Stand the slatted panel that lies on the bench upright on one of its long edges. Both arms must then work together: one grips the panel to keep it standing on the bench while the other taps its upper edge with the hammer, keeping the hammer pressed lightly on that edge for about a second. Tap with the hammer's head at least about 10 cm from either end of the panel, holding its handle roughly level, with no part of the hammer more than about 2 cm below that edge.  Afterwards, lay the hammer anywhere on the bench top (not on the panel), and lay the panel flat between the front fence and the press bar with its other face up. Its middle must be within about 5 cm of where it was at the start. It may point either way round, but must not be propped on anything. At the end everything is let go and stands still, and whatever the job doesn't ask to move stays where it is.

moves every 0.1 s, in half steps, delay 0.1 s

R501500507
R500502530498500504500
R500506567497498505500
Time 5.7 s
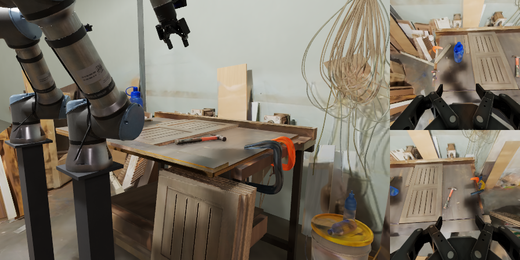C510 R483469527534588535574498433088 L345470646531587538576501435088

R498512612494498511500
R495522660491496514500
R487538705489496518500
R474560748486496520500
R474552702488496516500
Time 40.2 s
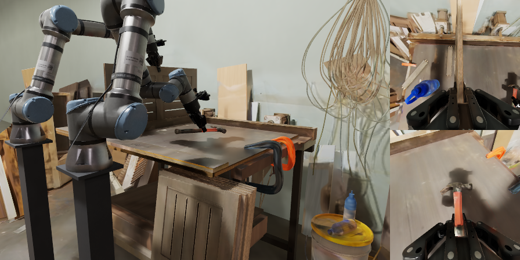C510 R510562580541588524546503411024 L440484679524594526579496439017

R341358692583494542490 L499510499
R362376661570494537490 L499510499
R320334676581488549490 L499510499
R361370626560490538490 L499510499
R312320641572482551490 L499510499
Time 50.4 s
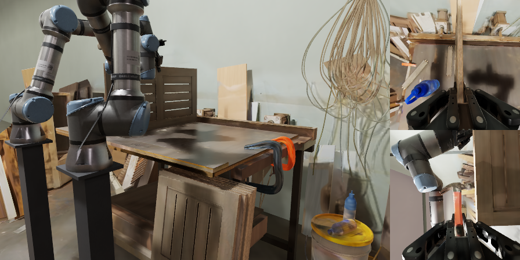C510 R397459608433501574500600499024 L440484679524594526579496439017

R501494499 L499510499
L499510499
L499510499
L499510499
L499510499
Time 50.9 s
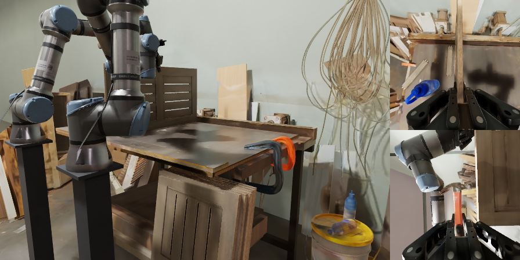C510 R397458608433500574500600500024 L440484679524594526579496439017

L499510499
L499510499
L499510499
R509510508499504499490 L499510499
R541534531496514493490 L499510499
R591572561490530482490 L499510499
R656624588479548470490 L499510499
R725680602469566456490 L499510499
R694656582474556462490 L499510499
R743700568463562450490 L499510499
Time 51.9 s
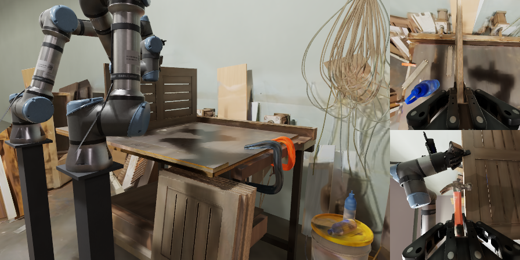C510 R413470618448512584510599492024 L440484679524594526579496439017

R683654540471546461490 L499510499
R740704520456554448490 L499510499
R685660507464540460490 L499510499
R746712476448548445490 L499510499
R690666473459536457490 L499510499
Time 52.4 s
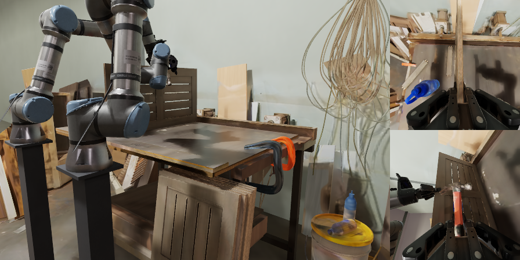C510 R445497625478536591527591470024 L440484679524594526579496439017

R745716429438540443490 L499510499
R686668436450530456490 L499510499
R730708386432532445490 L499510499
R676660403446522460490 L499510499
R707690353428522452490 L499510499
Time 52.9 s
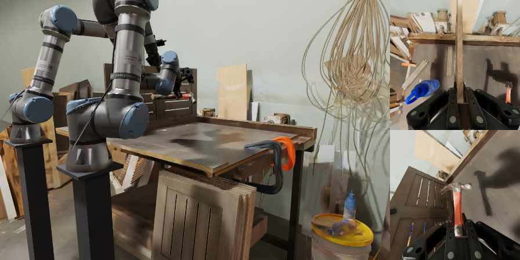C510 R477525617507561579540570441023 L440484679524594526579496439017

R654644379444516464490 L499510499
R677666335429514459490 L499510499
R631624367444510470490 L499510499
R643634333431508468490 L499510499
R637630314427506469490 L499510499
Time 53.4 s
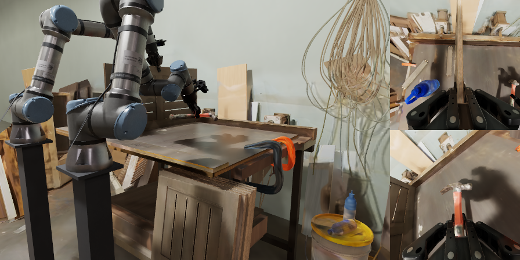C510 R503548597529579554546538420023 L440484679524594526579496439017

R607602349442504477490 L499510499
R594592352445502480490 L499510499
R568568384455502486490 L499510499
R546546416469500490490 L499510499
R527530446479500495490 L499510499
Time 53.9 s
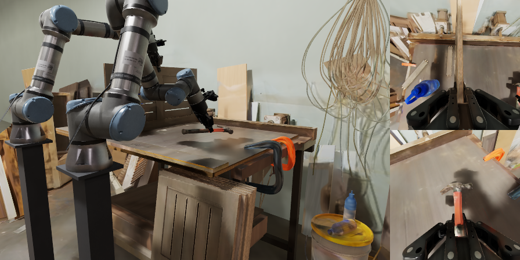C510 R519563575540587528547507412023 L440484679524594526579496439017

R515516468489500497490 L499510499
R507510483494500500490 L499510499
R503506489 L499510499
R502504493 L499510499
R502504496 L499510499
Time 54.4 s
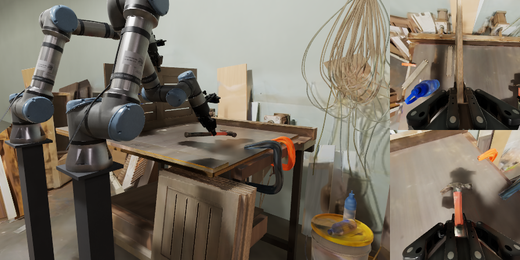C510 R522565570542588522547500412023 L440484679524594526579496439017

L499510499
L499510499
L499510499
L499510499
L499510499
L499510499
L499510499
R499510501 L506510492502500509490
R499522501 L514508485506500513490
R499530501 L523510477509500516490
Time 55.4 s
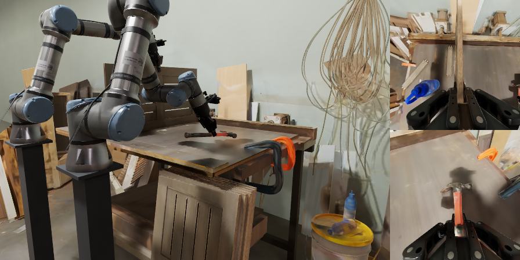C510 R522566569541588522547500412023 L440484679524594526579497439017

R500536500 L530510473510500518490
R499536499 L531510472509500516490
R499530499 L533510471510500515490
R499526499 L536510471509500513490
R499520499 L537510470511500512490
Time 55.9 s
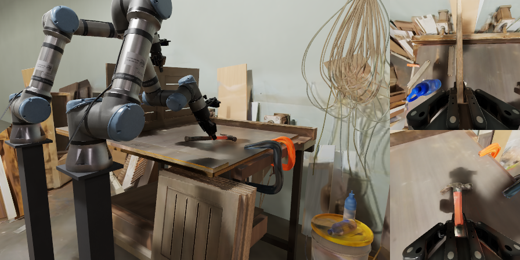C510 R522571570541588522547500412023 L444484675517594531579506439017

R499516499 L534510472509500510490
R499512499 L534512472509500510490
R499510499 L534512472511500509490
R499510499 L534512472512500511490
R499508499 L533512474511500509490
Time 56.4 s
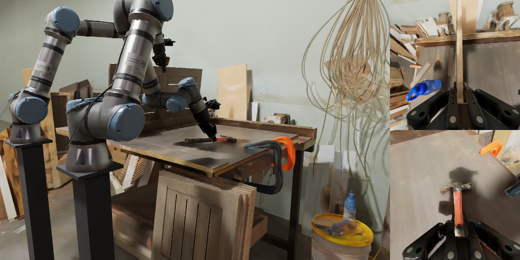C510 R522573570541588522547500412023 L449485671513592536578513439017

R499506499500500500531 L533512474512500508490
R499506499500500500531 L534514472512500508490
R499504499500500500531 L536514471514500509490
R499504499497500500531 L533514474512500508490
R499502499497500500529 L533514474514502509490
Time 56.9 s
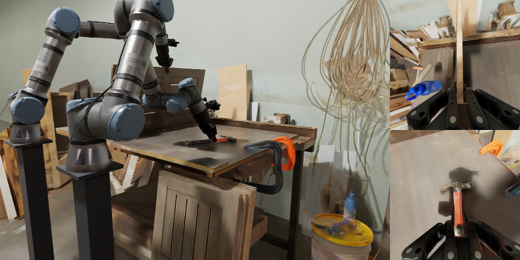C510 R522574570541588522547500412034 L454486667510590542577520440017

R499500499500500500513 L534516475515502508490
L536516474515502508490
L534516475514502506490
R500488500 L534516475514502506490
R500478500 L534516475515502505490
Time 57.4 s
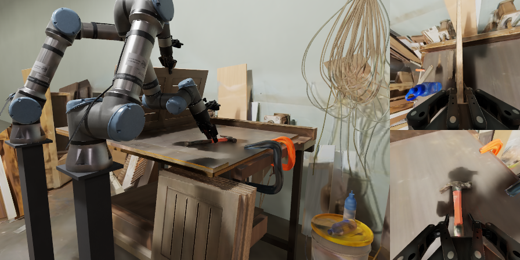C510 R522574569541588522547500412055 L459487663507587549576527441017

R500468497 L536518474517502507490
R500464497 L533516476515502505490
R500462494 L533518476517502507490
R500460492500498500500 L534518475517502507490
R502458490 L534520475517504507490
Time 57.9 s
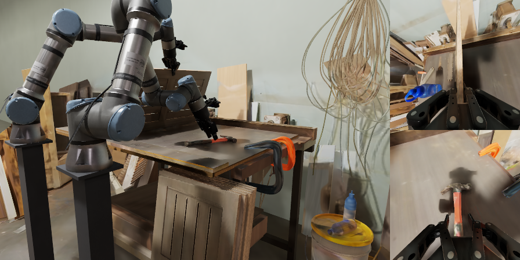C510 R522570569541588522547500412055 L464489659506583555574533442017

R501460489 L533518476515504505490
R501460486500496500500 L533518476515504505490
R501460483 L533520476517504507490
R501460480 L534520475517504507490
R501464483 L531520478517504507490
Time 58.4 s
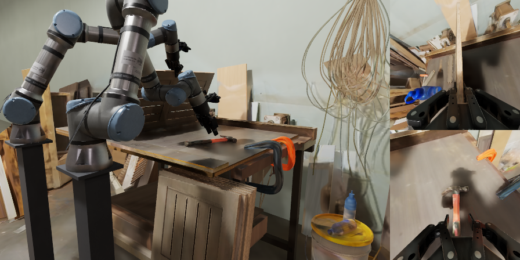C510 R522564567541588523548500412055 L469492655505579561572539443017

R501464480500496500500 L531520478517504507490
R501464477 L531520478517504507490
R500464476500494500500 L533522476517504507490
R500468476 L530520479514504506490
R500468476 L530520479514504506490
